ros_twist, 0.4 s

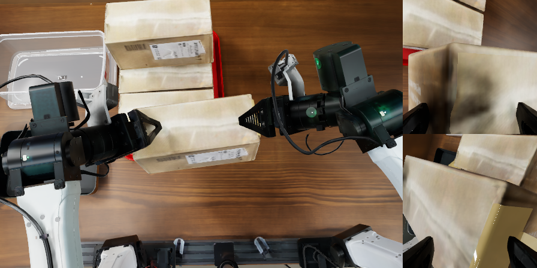R 254 -28 311, 15 77 -62, 32 -63 -71, 62. L 239 186 303, 39 -53 -75, 11 -78 61, 71. Camera 34 67 920, 30 1 -95, -4 -100 -2

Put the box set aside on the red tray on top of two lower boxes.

right_twist: {linear: {x: 0.096, y: 0.057, z: -0.005}, angular: {x: -0.02, y: -0.01, z: -0.05}}
right_gripper: {position: 0.061}
left_twist: {linear: {x: 0.114, y: 0.060, z: -0.014}, angular: {x: 0.04, y: 0.05, z: 0.14}}
left_gripper: {position: 0.071}
